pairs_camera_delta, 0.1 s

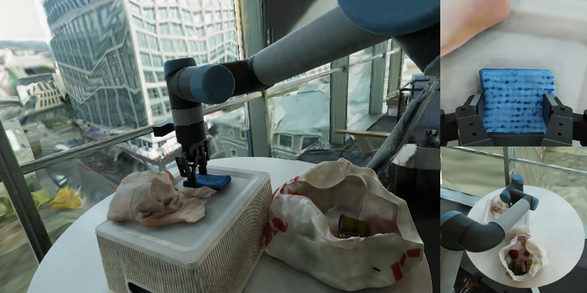R -58 84 695, 12 94 32, 39 -34 85, 50. Camera 471, -12 -94 -33

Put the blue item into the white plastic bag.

position x=+0 y=-10 z=-4 grip=-40
